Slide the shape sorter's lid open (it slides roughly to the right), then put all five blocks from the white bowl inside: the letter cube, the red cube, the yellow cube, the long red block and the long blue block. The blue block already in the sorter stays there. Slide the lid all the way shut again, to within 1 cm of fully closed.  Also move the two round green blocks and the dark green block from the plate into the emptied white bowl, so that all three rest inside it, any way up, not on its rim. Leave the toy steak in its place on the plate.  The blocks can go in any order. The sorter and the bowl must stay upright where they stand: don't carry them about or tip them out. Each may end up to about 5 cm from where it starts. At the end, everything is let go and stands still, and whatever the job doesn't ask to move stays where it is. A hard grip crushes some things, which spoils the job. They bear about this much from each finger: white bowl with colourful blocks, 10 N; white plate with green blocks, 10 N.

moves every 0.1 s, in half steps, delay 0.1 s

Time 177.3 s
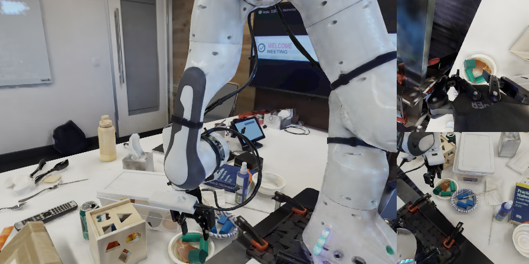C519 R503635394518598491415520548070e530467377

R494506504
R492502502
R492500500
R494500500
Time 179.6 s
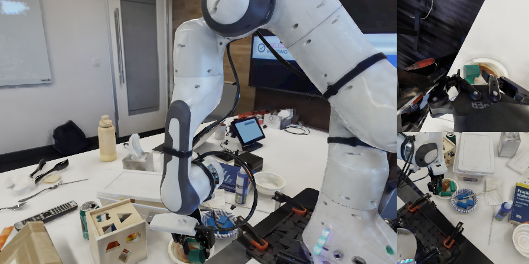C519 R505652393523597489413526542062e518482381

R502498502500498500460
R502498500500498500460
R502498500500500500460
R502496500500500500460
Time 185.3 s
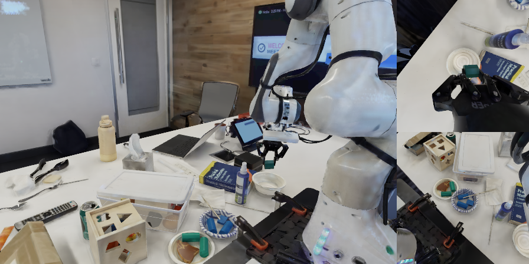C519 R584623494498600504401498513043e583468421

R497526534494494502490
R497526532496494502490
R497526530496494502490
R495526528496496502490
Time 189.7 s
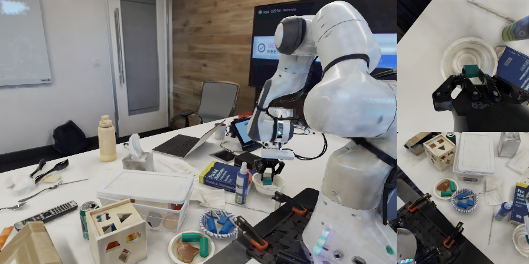C519 R587647501498600497400499510045e584490436

R505522522506498496500
R505522520506498496500
R505522518504498496500
R505520514
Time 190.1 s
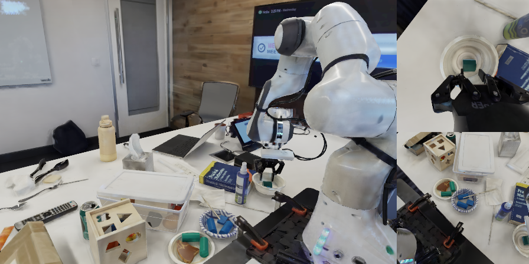C519 R587648502499600498400499510049e584491437

R506516510
R506510506
R504502504
hold
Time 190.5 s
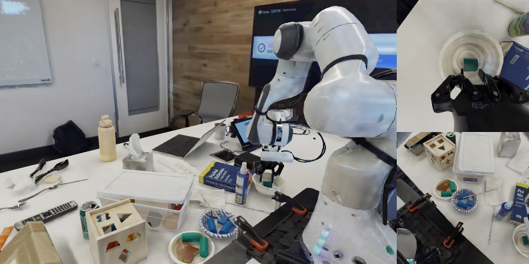C519 R587651504500600499400500508049e583493438

R500494500
R500494496
R500496496
R500490488
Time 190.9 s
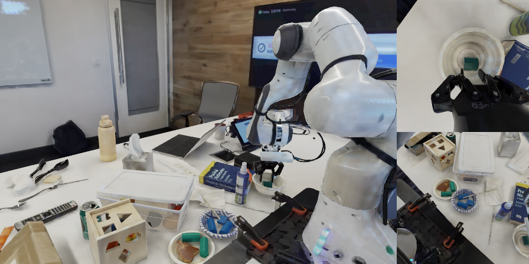C519 R587651505500600500400500508049e583494438

R499484480496502500500
R499448478
R499414474
R494390454498494502500
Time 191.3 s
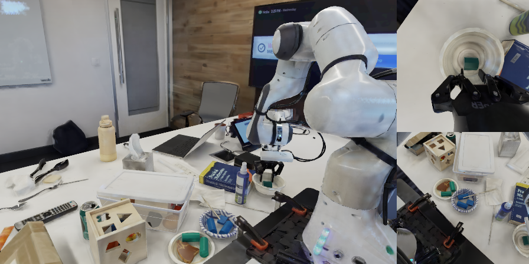C519 R588649505501600500400501509049e583492437

R491380432498488502500
R486410401498478502500
R482444381496470502500
R481472377496466502500
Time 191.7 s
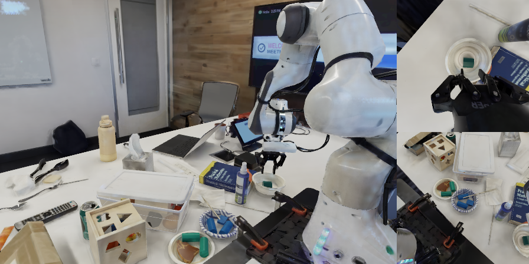C519 R587637500501600501400501504049e583481431

R479488379498464502500
R476492383500464502500
R478492389500464504500
R472488391502466504500
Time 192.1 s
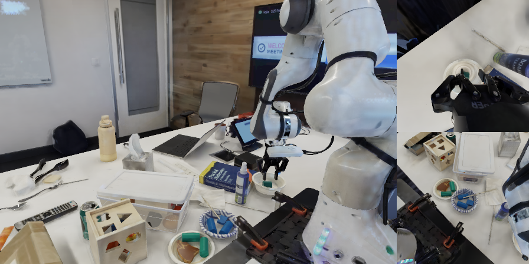C519 R585637484502600499401501488049e582476427

R466486395502466504500
R464484399502466504500
R458482402502468502500
R451480406502468502500
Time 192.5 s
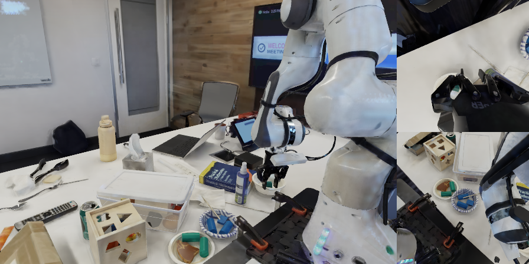C519 R581639471501600499403501474049e582473426

R447480410502470502500
R443480414502466502500
R443478418502462500500
R451478430502464500500
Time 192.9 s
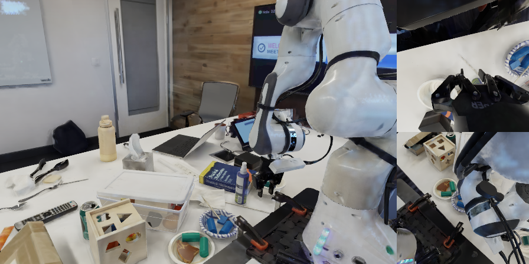C519 R571639457500600499409500459049e577472424

R451478432502462500506
R448478434502460500506
R452478440502462500500
R446478440500462496500
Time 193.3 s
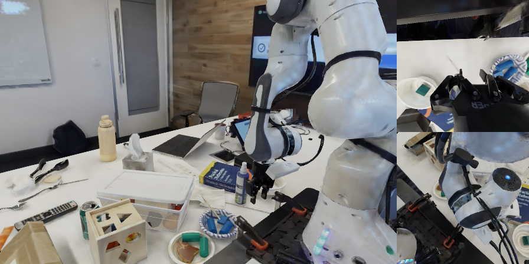C519 R563639448500600499416499445055e570471422

R442478442500460490500
R446478448500464488500
R442478448501464484505
R440478446499468482505
